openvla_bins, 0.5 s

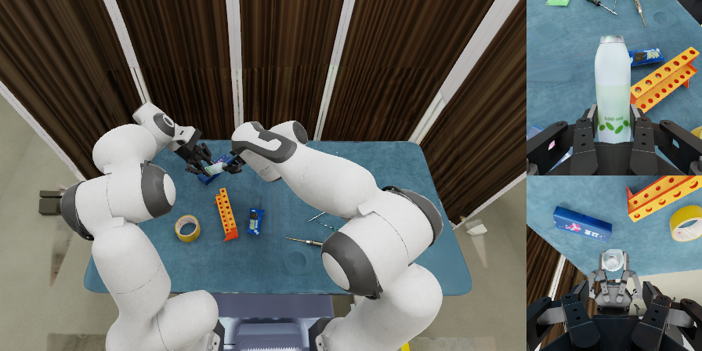R -117 -54 1067, -67 20 72, -32 79 -52, 62. L -206 -24 1174, 62 60 51, -31 78 -54, 35. Camera 1133, 1 -55 -84

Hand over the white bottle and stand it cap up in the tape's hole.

128 128 128 128 128 128 186 127 128 127 126 128 127 0
